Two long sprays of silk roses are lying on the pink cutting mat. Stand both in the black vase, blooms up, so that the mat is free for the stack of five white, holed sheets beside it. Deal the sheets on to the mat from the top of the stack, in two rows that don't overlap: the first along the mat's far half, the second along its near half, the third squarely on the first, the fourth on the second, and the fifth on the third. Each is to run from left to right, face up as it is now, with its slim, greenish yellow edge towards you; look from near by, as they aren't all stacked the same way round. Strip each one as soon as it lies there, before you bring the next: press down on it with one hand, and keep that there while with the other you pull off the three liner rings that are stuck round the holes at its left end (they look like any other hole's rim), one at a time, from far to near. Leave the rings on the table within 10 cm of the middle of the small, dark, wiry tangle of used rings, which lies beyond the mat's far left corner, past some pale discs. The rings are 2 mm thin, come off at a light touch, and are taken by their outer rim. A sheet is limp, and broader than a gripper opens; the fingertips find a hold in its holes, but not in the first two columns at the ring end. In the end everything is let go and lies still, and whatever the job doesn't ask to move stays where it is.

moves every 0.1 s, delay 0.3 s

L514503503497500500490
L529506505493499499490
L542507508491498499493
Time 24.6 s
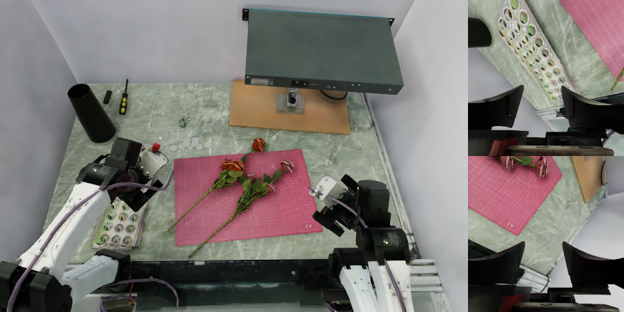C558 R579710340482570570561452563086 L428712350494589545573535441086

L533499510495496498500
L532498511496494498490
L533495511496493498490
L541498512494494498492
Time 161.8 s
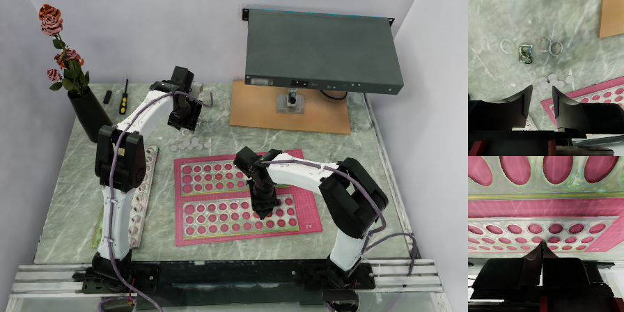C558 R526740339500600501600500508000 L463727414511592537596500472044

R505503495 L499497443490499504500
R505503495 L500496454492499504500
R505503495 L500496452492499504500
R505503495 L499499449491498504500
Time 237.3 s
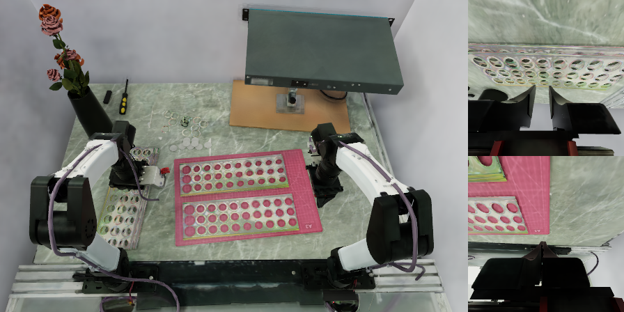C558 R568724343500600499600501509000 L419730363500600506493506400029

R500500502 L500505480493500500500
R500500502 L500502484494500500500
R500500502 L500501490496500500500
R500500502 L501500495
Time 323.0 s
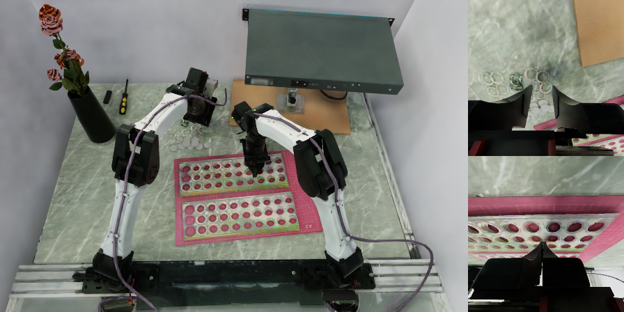C558 R521739376500600499600500509000 L474732428517586548594500467044

R501503499 L493505435481499506500
R501503499 L496506446484499505500
R501503499 L497503446484499505500
R501503499 L496500444485499505500
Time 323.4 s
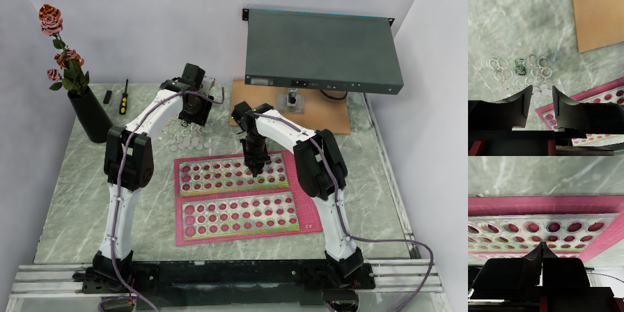C558 R521739376500600499600500509000 L471725420514589543594501467044

R501503499 L493499436483498505500
R501503499 L495498446486498504500
R501503499 L495497446485498504500
R501503499 L494499444484498505500
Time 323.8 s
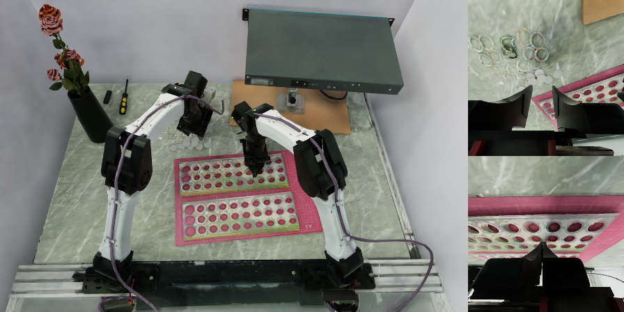C558 R521739376500600499600500509000 L470728408511594532594501466044

R501503499 L492502434481498506500
R501503499 L494501443484499505500
R501503499 L494499443484499505500
R501503499 L493499442484498505500
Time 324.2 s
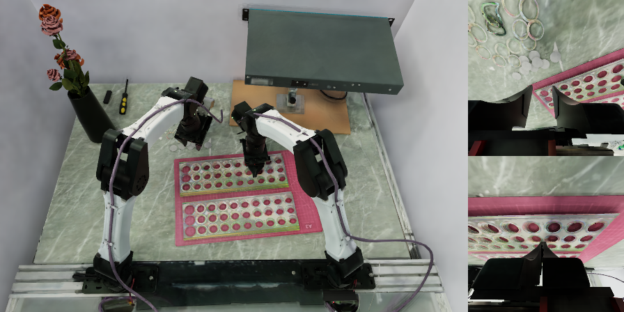C558 R521739376500600499600500509000 L469728398508597523594501466044

R501503499 L492500436483498506500
R501503499 L491502431483498506500
R501503499 L492503431485498505500
R501503499 L493502445488498504500
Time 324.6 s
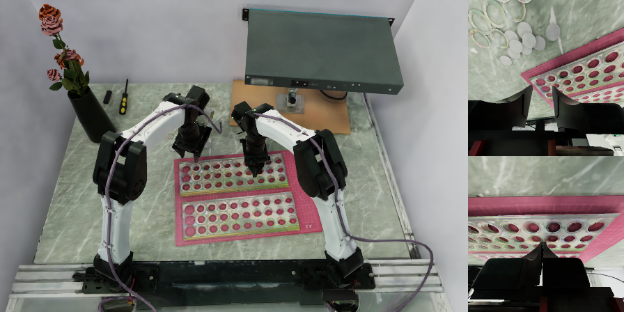C558 R521739376500600499600500509000 L467729385503599511594501466044

R501503499 L494503453491498503500
R501503499 L495505459493498502500
R501503499 L494510461494498502500
R501503499 L496511466495498501500
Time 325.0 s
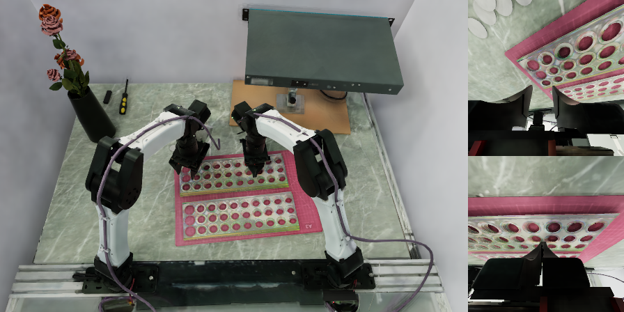C558 R521739376500600499600500509000 L466730373500600504594501466044

R501503499 L499511476496498500500
R501503499 L500511482496498500500
R501503499 L501510486496498501500
R501503499 L500510487495499501500
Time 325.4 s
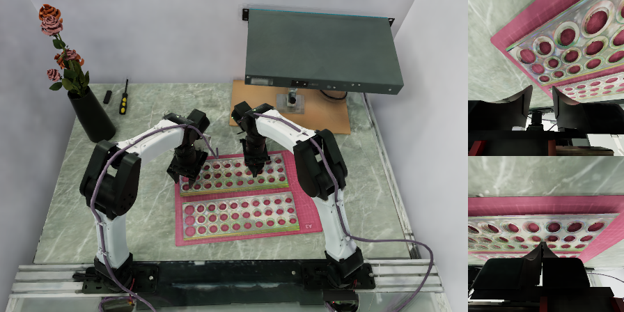C558 R521739376500600499600500509000 L465733366499600502594502466044

R501503499 L499511486494499502500
R501503499 L498513486493499502500
R501503499 L497513485493499502500
R501503499 L497514486492499503500
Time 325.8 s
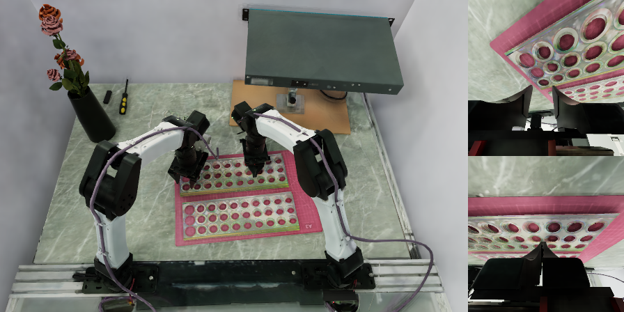C558 R521739376500600499600500509000 L466734368500600505594501466044

R501503499 L497514487492499503500
R501503499 L497514486492499503500
R501503499 L497512487492499502500
R501503499 L498508487493499502500
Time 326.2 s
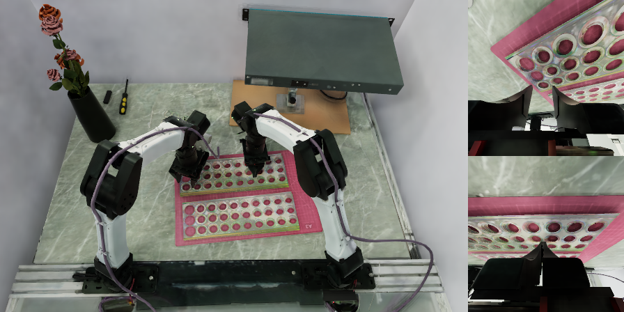C558 R521739376500600499600500509000 L466736369501600505594501466044

R501503499 L498506487493499502500
R501503499 L498506487494499502500
R501503499 L498505487494499502500
R501503499 L498505487494499502500
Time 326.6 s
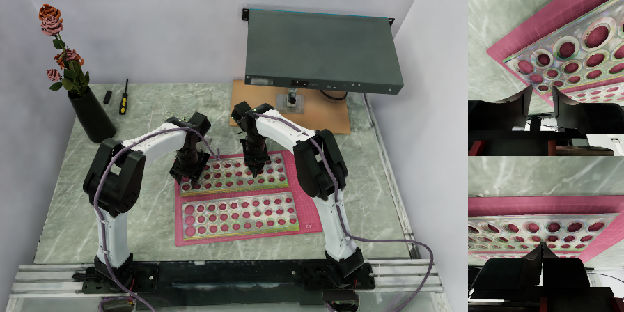C558 R521739376500600499600500509000 L466737369500600504594501466044

R501503499 L498505487494500502500
R501503499 L498505488494500502500
R501503499 L498505489495499501500
R501503499 L497504490495499501500
R501503499 L497504490495499501500
R501503499 L498504490495500501500
R501503500 L498504490496500501500
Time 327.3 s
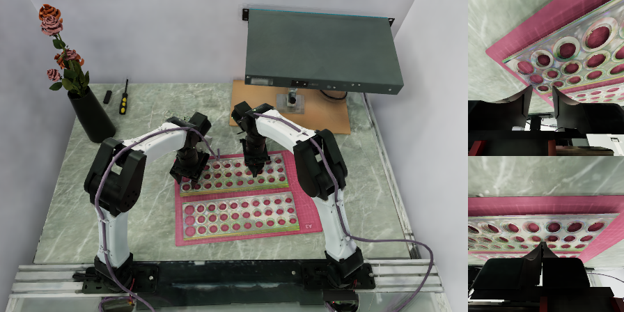C558 R521739376500600499600500509000 L466738369500600503594501467044

R501503500 L497504491496500501500
R501503500 L497504492496500501500
R502503499 L497504492496500501476
R502503500 L497504492497500501476
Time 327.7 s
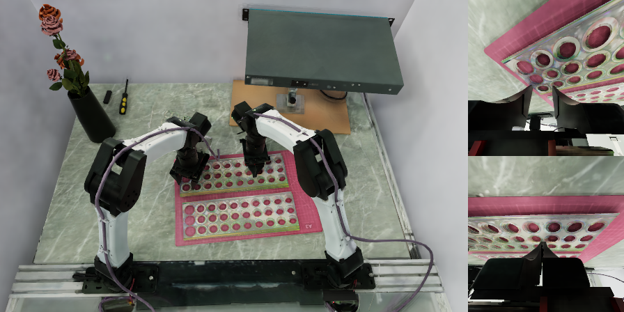C558 R521739376500600499600500509000 L466738368500600502594501467044

R502503500 L497504493497500502482
R502503500 L497504496499500502491
R502503500 L496504496499500502491
R502503500 L496503496499500502491
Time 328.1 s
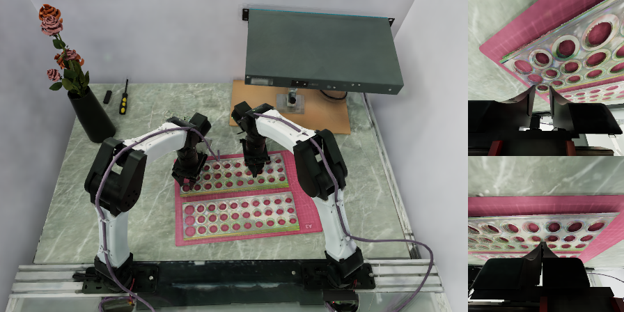C558 R521739375500600499600500509000 L466738367500600500595500467030

R502503500 L496496497
R502503500 L497489498
R502503500 L497481499
R502503500 L498474502
R502503500 L497469508
R502503500 L496467512503500500490
R502503500 L493471526507499499490
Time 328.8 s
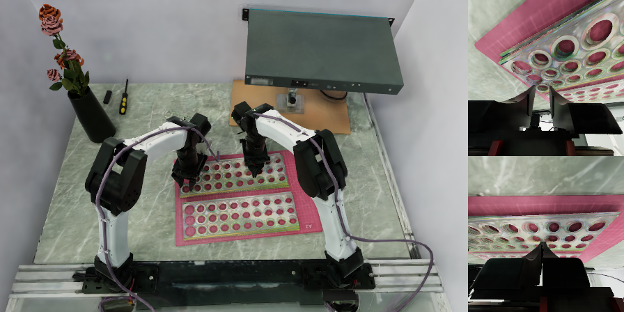C558 R521739375500600498600500510000 L466737366500600498595499468030

R502503500 L490476539511498498490
R502503500 L490481539512498498490
R503503500 L489485544513499498490
R503503500 L489486548515499498490
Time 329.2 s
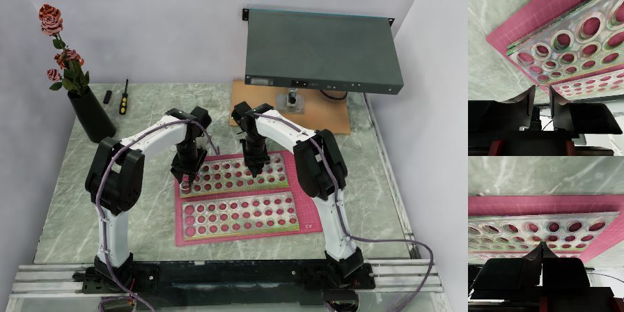C558 R521739375500600498600500509000 L466731368500600496595499469030

R502503500 L490485556517499497490
R503503501 L486485561519498497490
R502503500 L486484565520498497490
R503503500 L487484565521499498490
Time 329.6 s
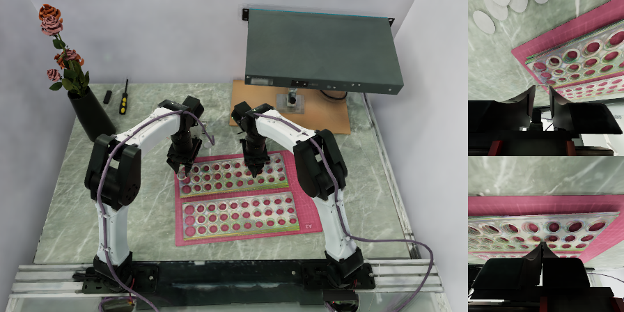C558 R521739375500600498600500509000 L462729377501600501596499473030

R502503500 L488483566521499498490
R502503500 L487482566522499498490
R502503500 L487480566522498497490
R503503500 L486479567522498497490
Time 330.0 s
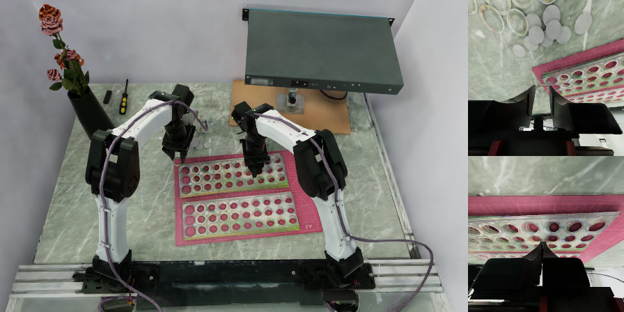C558 R521739375500600498600500509000 L458729389503599510597499477030

R502503500 L486478569522498498490
R502503500 L487478568522498498490
R503503500 L487480567522498498490
R503503500 L486481566522498498490
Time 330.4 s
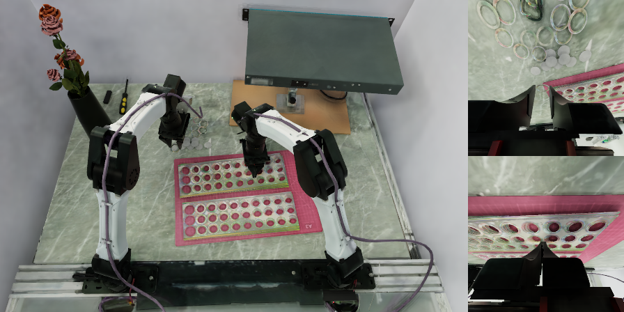C558 R521739375500600498600500509000 L454729403505598521598499481030

R503503500 L489480556519498498490
R502503500 L491484549518499499490
R503503500 L493488542516500499490
R503503500 L495492538514501500490
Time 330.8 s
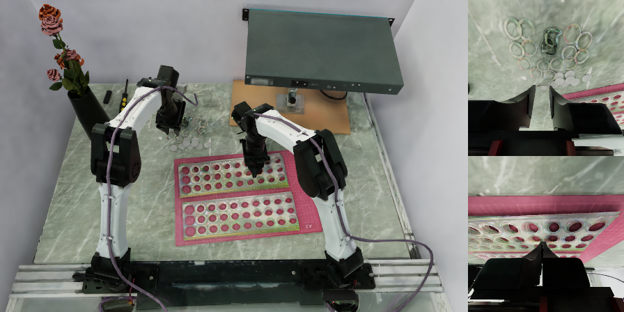C558 R521739375500600498600500509000 L450730416506595530599499485030

R503503500 L495495537514501500490
R502503500 L495492534513501500490
R502503500 L495487531513501500490
R502503500 L497481529513501500490
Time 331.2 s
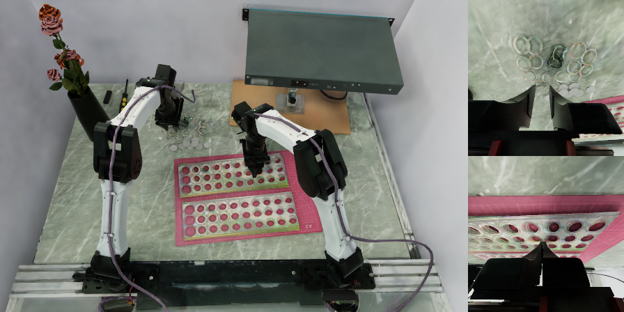C558 R521739375500600498600500509000 L448735422505594534599499486030

R503503500 L497478528513501500490
R503503500 L497478527513501500516
R503503500 L497478526513501500516
R502503500 L497478526513501500513
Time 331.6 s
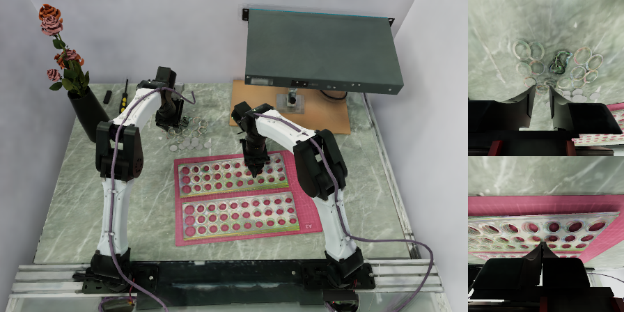C558 R521739375500600498600500509000 L448737423505594534599499486030

R502503500 L497478525512501500500
R502503500 L497479522511500500500
R503503500 L498481517509500500500
R503503500 L500488509506500500500
